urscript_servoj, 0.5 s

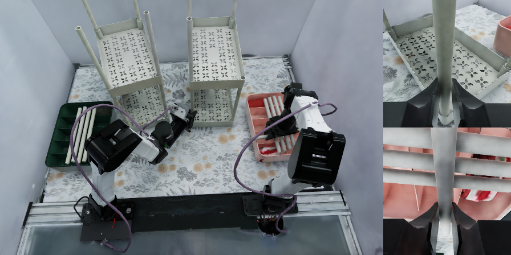R joints -13 88 63 -64 -1 68, 247 -329 91, 1 1 -100, -99 -14 -1, 14. L joints -46 114 40 77 -9 0, 366 -32 117, 80 -59 6, -59 -80 0, 15. Camera -173 -25 929, 49 0 -87, -4 -100 -2
servoj([-0.2346, 1.5306, 1.0940, -1.1251, -0.0120, 1.1938]) # right
rq_move(215) # right
servoj([-0.8082, 1.9901, 0.6957, 1.3508, -0.1634, -0.0044]) # left
rq_move(213) # left

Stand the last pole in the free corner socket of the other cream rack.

servoj([-0.1146, 1.4743, 1.3520, -1.3754, 0.1350, 1.1639]) # right
rq_move(255) # right
servoj([-0.8093, 1.9835, 0.6991, 1.3408, -0.1733, -0.0038]) # left
rq_move(255) # left
